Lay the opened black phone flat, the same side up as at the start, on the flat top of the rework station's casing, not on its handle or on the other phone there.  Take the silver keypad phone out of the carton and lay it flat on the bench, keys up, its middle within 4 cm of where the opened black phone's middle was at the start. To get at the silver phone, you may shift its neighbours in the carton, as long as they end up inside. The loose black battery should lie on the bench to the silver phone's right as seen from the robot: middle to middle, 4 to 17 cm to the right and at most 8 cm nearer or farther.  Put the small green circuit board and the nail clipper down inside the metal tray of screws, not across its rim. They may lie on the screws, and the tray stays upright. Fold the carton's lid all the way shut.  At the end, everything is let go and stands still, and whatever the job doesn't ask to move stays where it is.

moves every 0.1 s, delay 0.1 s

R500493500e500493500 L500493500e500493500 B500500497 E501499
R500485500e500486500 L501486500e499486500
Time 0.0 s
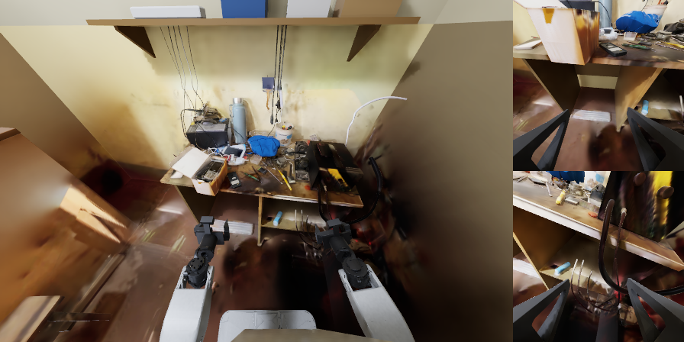C545 R581662326501537593595471511089e592649168 L457658326501534594600501499090e462651167 E500544

R500479500e500480500 L501480500e499480500
R500476500e500478500 L501477500e500478500
R499476501e500477501 L501476501e500477501
R499476501e500477501 L501477501e500477501
R500476501e500477500 L501477501e499477500
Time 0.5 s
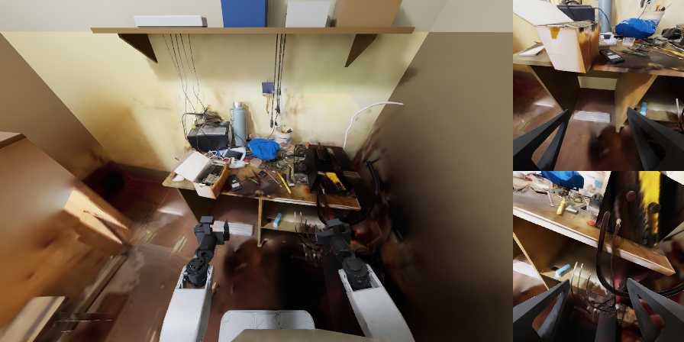C544 R578653327502537593595471510089e587640168 L455648328502534594600501498090e457642169 E500544

R500476500e500477500 L501476500e499477500
R500476500e500477500 L501476500e499477500
R500476500e500477500 L501477500e500477500
R500476500e500477500 L501477500e500476500
R500476500e500476500 L501476500e500476500
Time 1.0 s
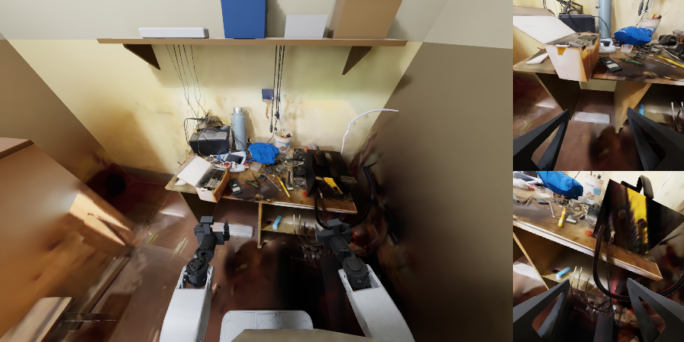C544 R580654327502537593595471510089e588641168 L457650328502534594600501497090e459643169 E500544

R499476500e500477500 L501476501e499477500
R499476500e500477500 L501476501e499477501
R500476501e500477501 L501477500e499477500
R500476501e500477500 L500477500e500476500
R500476500e500477500 L500477500e500477500
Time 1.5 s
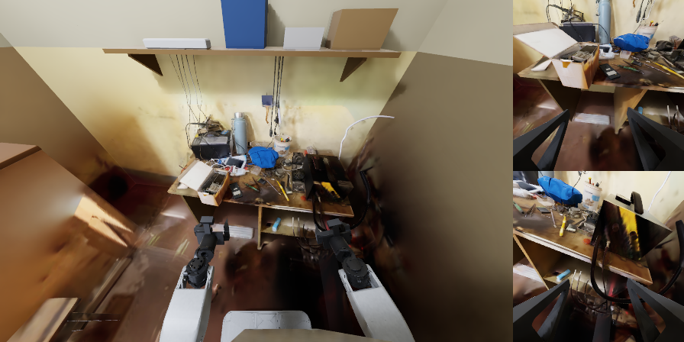C545 R580656325502537593595471509089e588643166 L456651326502534594600501497090e458645167 E500544

R500476500e500477500 L501476500e500477500
R500477500e500477500 L501476500e499477500
R500476500e500477500 L500476500e499477500
R500476500e500476500 L500477501e500477500
R500476500e500477500 L500477501e500477500
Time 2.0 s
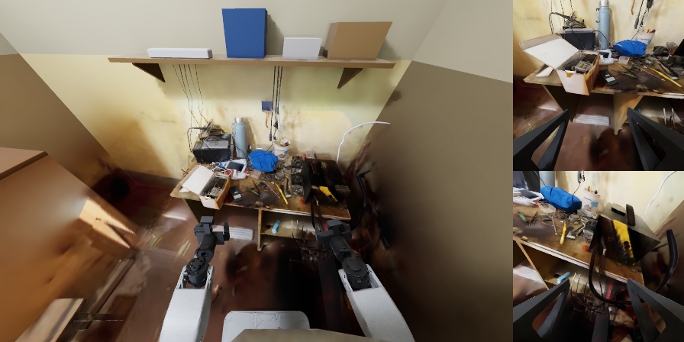C544 R580657326501537593595471511089e590644167 L456653326501534594600501499090e460646167 E500544

R500476500e500477500 L501476500e500476500
R500477500e500477500 L501476500e499477500
R499476500e500477500 L501477500e499477500
R500476500e500477500 L500477500e500477500
R500476501e500477500 L500477500e500476500
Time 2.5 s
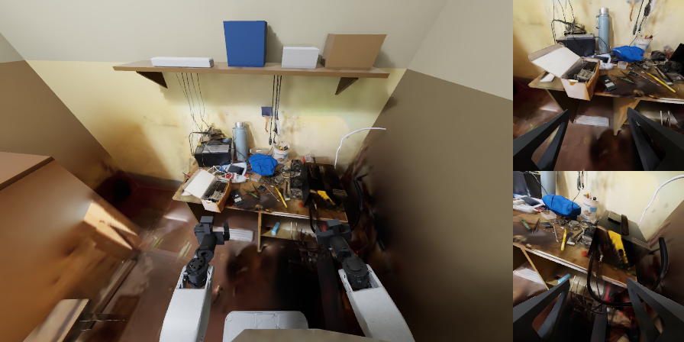C545 R575654322502537593595471510089e583641164 L452649324502534594600501497090e454643165 E500544

R500476501e500477500 L501476500e500476500
R500476500e500477500 L501476500e499477500
R500476500e500477500 L500477501e499477500
R500477500e500477500 L500477501e499477501
R500476500e500476500 L501476500e500476500
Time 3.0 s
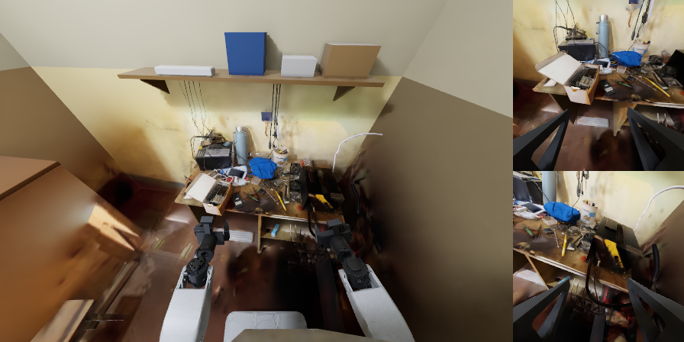C545 R582654325501537593595471510089e591642167 L458650326501534594600501498090e462644167 E500544

R500477500e500477500 L501476500e500476500
R500477500e500477500 L500477500e500477500
R500477500e500477500 L500477500e500477500
R500476500e500477500 L501477500e499477500
R500476500e500477500 L501476500e499477500
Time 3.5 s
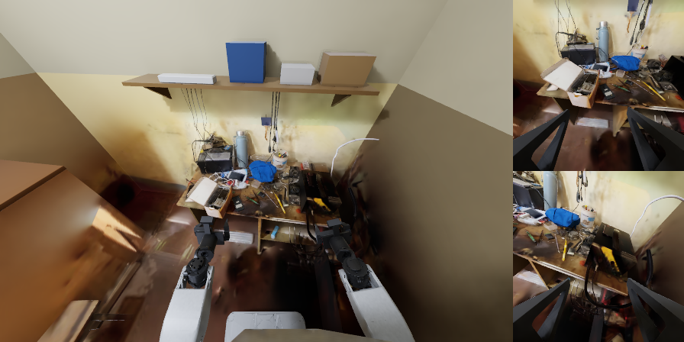C544 R578655326501537593595471510089e588642168 L455651327501534594600501498090e458644168 E500544

R500477500e500477500 L500476501e499477500
R500477500e500477500 L500477501e500477500
R500477500e500477500 L501477500e500476500
R500476500e500477500 L501476500e500476500
R500476500e500477500 L500476500e500477500
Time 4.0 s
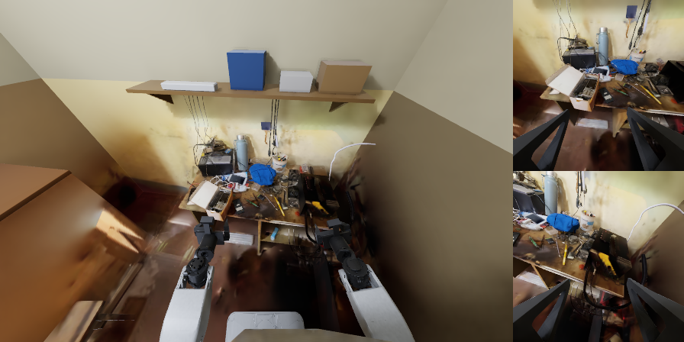C545 R580657326502537593595471510089e588644168 L456652328502534594600501497090e459646169 E500544

R500478500e500478500 L500477500e499478500
R500485500e500485500 L501485500e499485500
R500491500e500491500 L501492500e499491500
R500496500e500496500 L500496500e500496500
R500498500e500498500 L500497500e500498500
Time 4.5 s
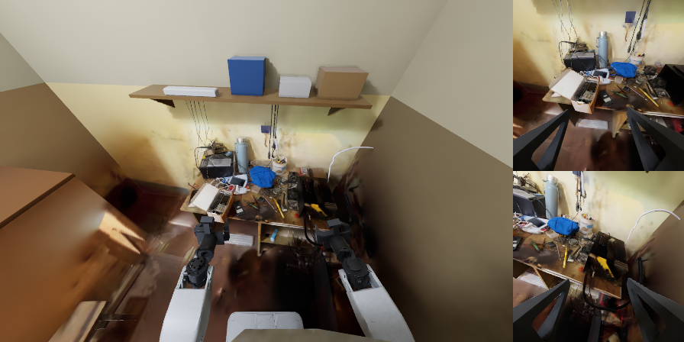C544 R581656327501537593595471510089e590643169 L457652327501534594600501498090e461645169 E500544

R500498500e500498500 L500498500e500498500
R500498500
R500498500 L500498501
R500498500 L500498500
R500498500 L500498500
R500498500
R500498500 L500498500
R500498500 L500498500
R500498500 L500498500
R500498500 L500498500
R500498500
R500498500 L500498500
R500498500 L500498500
R500498500 L500498500
R500498500 L500498500
R500498500
L500498500
R500498500 L500498500
R500498500 L500498500
R500498500 L500498500
R500498500 L500498500
R500498500 L500498500
R500498500 L500498500
R500498500 L500498500
R500498500
R500498500 L500498500
R500498500 L500498500 B504503499
R500498500 L500498500 B507507499
R500498500 B511510500
L500498500 B514513500
R500498500 L500498500 B515514500
R500498500 L500498500 B515514500
R500498500 B515514500
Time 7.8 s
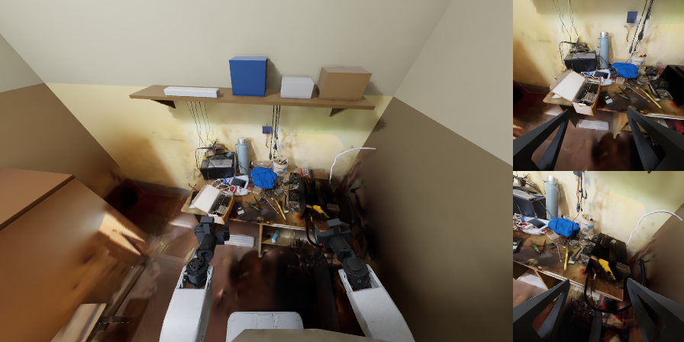C544 R575658327500537593595471511089e586645169 L452653327501534594600501499090e457647168 E500544

R500498501 L500498500 B515514500
R500498500 L500498500 B515514500
R500498500 L500498500 B515514500
L500498500 B515514500
R500498500 L500498500 B515514500
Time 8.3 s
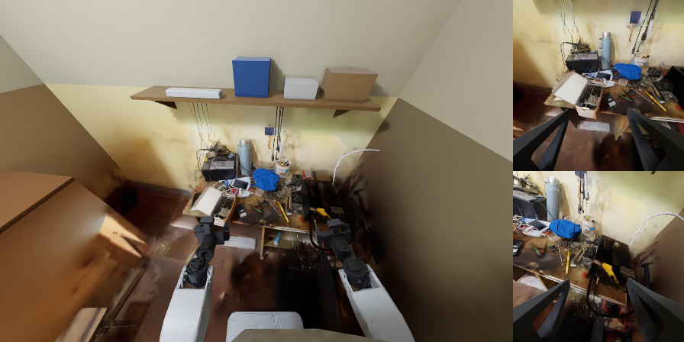C545 R581655323500537593595471511089e592642164 L457651322501534594600501499090e462644163 E500544

L500498500 B515514500
B516514500
R500498500 L500498500 B516514500
R500498500 L500498500 B516514500
R500498500 B515514500
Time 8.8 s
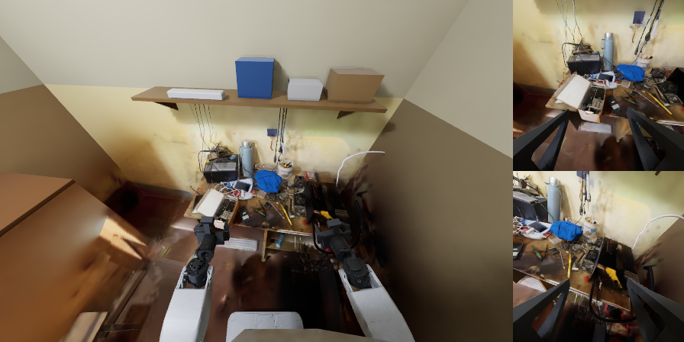C545 R579657324503537593595471509089e586644165 L455652327503534594600501497090e456646167 E500544

R500498500 L500498500 B515514500
R500498500 L501498500 B515514500
L500498500 B515514500
R500498500 B515514500
R500498500 L500498500 B515514500
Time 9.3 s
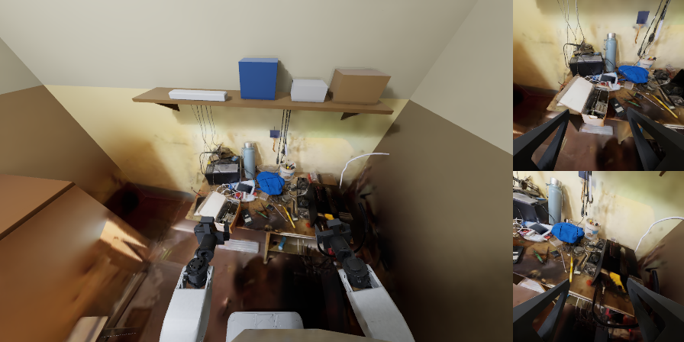C544 R580656326502537593595471510089e589644167 L456652326502534594600501498090e459646167 E500544

L500498500 B515514500
R500498500 L500498500 B515514500
B515514500
R500498500 L500498500 B515514500
L500498500 B516514500
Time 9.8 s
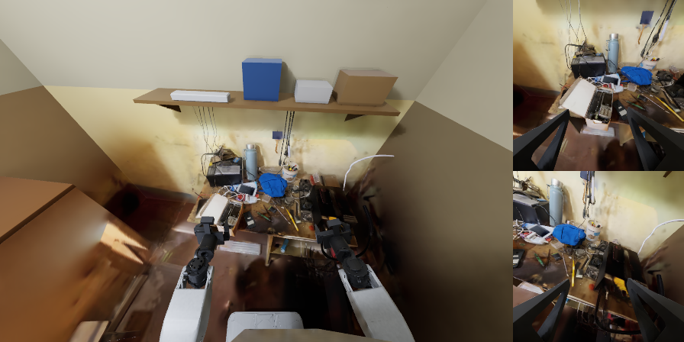C544 R577656329503537593595471509089e584643170 L454652331503534594600501497090e455645172 E500544

R500498500 L500498500 B516514500
R500498501 L500498500 B516514500
R500498501 L500498500 B515514500
R500498500 L500498500 B515514500
L500498500 B515514500
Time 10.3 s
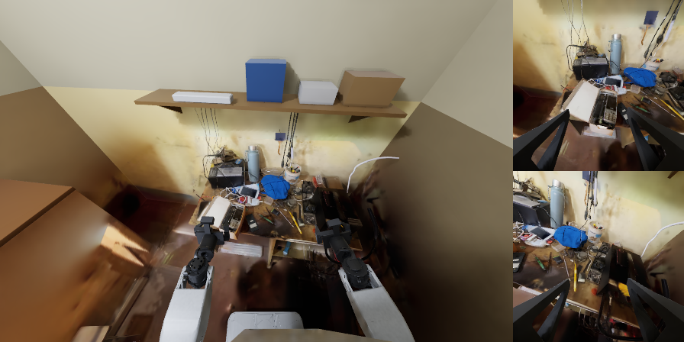C545 R578658328502537593595471510089e586645169 L454653329502534594600501498090e457647170 E500544

R500498500 B515514500
R500498500 B515514500
R500498500 L500498500 B515514500
R500498500 L500498500 B515514500
R500498500 L500498500 B515514500
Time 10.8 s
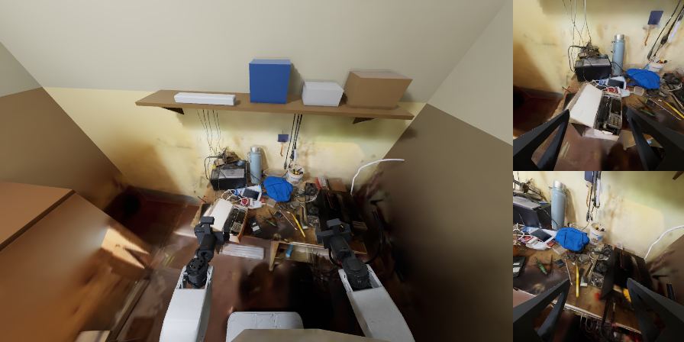C545 R582657330501537593595471511089e592645171 L458653330501534594600501499090e463647171 E500544

L500498500 B515514500
R500498500 L500498500 B516514500
R500498500 L500498500 B516514500
R500498500 L500498500 B516514500
R500498500 L500498500 B515515500
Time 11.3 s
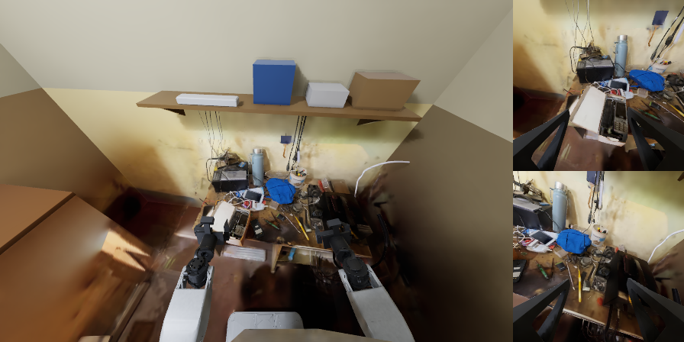C545 R577654329501537593595471510089e587641170 L453649329501534594600501498090e457643170 E500544

R500498500 B515515500
R500498500 L500498500 B515514500
R500498500 L500498500 B515514500
R500498500 L500498500 B515514500
L500498500 B515514500
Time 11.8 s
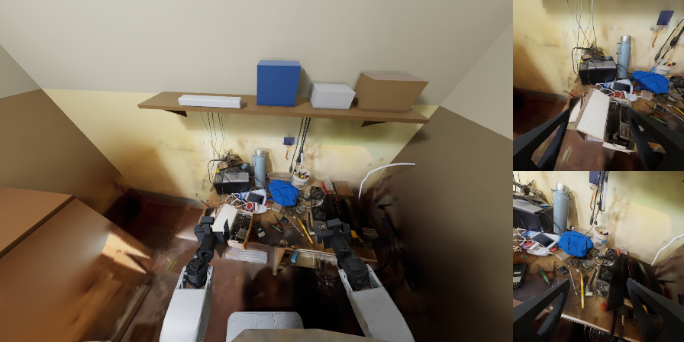C544 R579657326501537593595471510089e589644167 L456652326502534594600501498090e459646167 E500544

R500498500 B515514500
R500498500 L500498500 B515514500
R500498500 L500498500 B516514500
R500498500 L500498500 B516514500
R500498500 L500498500 B516514500
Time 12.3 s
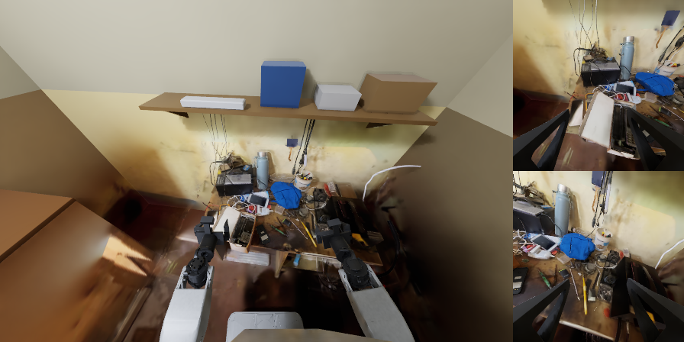C544 R578654330500537593595471512089e589641172 L454649329500534594600501500090e460643170 E500544

L500498500 B515514500
L500498500 B515514500
R500498500 L500498500 B515514500
R500498500 L500498500 B515514500
R500498500 L500498500 B515514500
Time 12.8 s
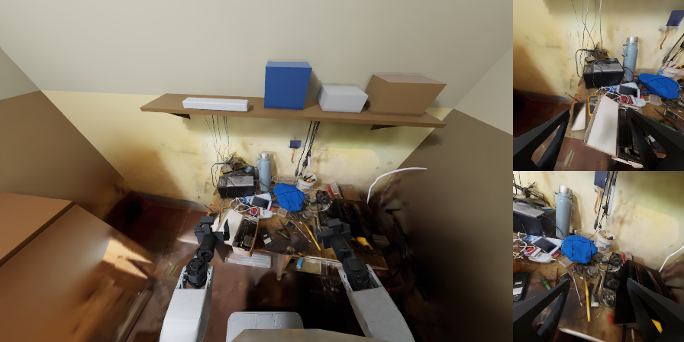C544 R579657329501537593595471511089e589644170 L455652329501534594600501499090e459646170 E500544

R500498500 L500498500 B515514500
L500498500 B515514500
L500498500 B515514500
R500498500 L500498500 B515514500
R500498500 L500498500 B516514500
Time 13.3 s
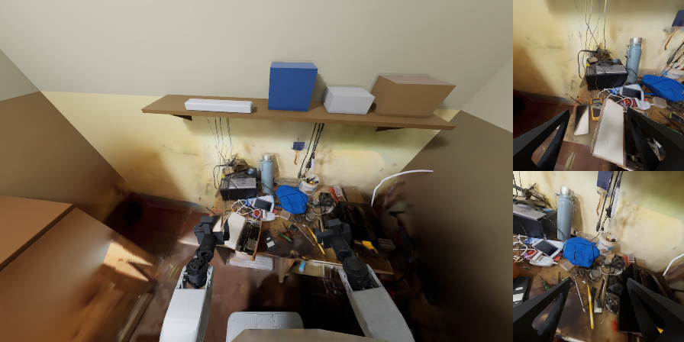C544 R583656330501537593595471511089e593643171 L459652330501534594600501499090e463645171 E500544

R500498500 L500498500 B516514500
L500498500 B516514500
L500498501 B515515500
L500498500 B511511500
R500498500 L500498500 B508508500
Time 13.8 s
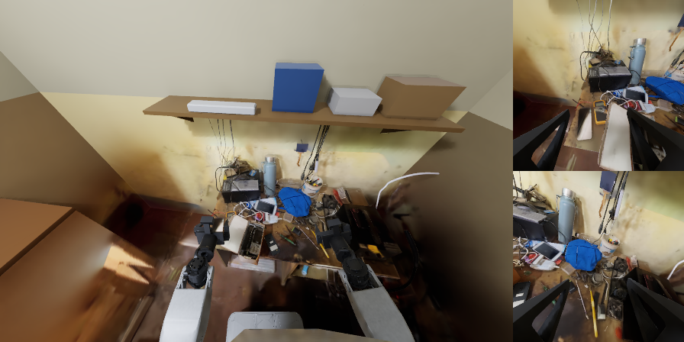C544 R581657327500537593595471512089e593644168 L457653326500534594600501500090e463646167 E500544

B505504500
R500498500 L500498500
R500498500 L500498500
R500498500 L500498500
R500498500 L500498500
R499500501497499501500
R498502502493498502500 L500498500
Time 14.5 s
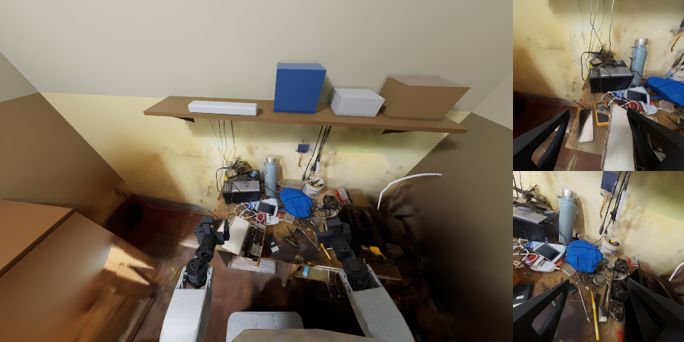C544 R580656326501538593595471510089e590643169 L457652327502534594600501498090e460645168 E500544

R496504505486496504495 L500498500
R495502508482495506495 L500498500
R495501511481494506493
R496501512481494506500 L500498500
R497505510481494506494 L500498500
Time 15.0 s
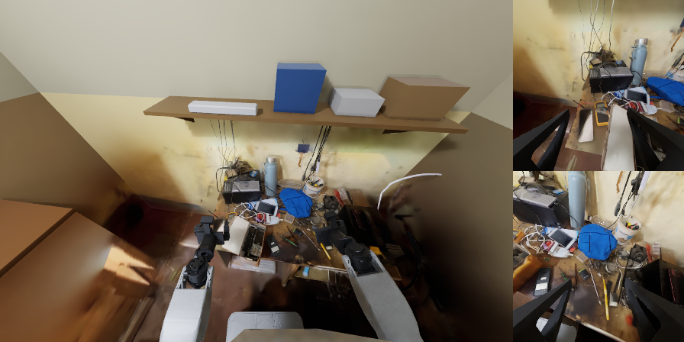C544 R577661327489563577596487525082e596645179 L457652327502534594600501498090e460645168 E500544

R500500509489497503500 L500498500
R499506505483495503500e631444561 L500498500
R498512504475493505500e641428582 L500498500
R499516506468492506500e643413602 L500498500
R502516508462491507493e641399620
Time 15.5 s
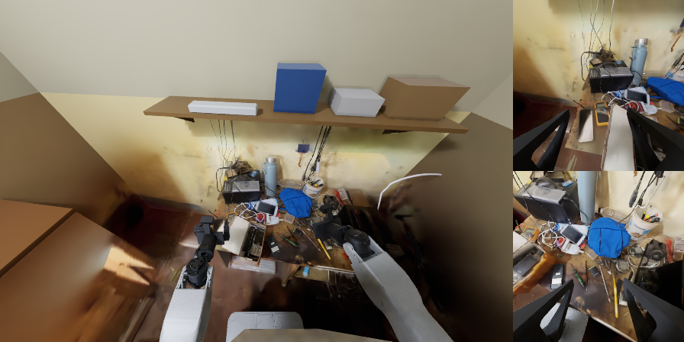C544 R572661331479570568595498532077e616641192 L457652327502534594600501498090e460645168 E500544

R506520507455490507493e636385633
R511524506450489507492e627371643 L500498500
R520525506445489506500e617357652 L500498500
R528532507442487506492e604345661 L500498500
R535540508438485505495e591333670 L500498500
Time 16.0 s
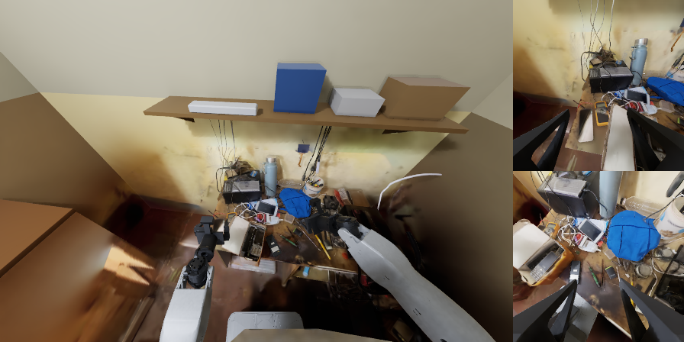C544 R560663334463577552589513544065e635632213 L457652327502534594600501498090e460645168 E500544

R546557509446481502492e579342658
R558573512454477499494e570351647 L500498500
R570583513466476496493e566358631 L500498500
R583592515478475493500e562366614
R592598517489475491495e558376598
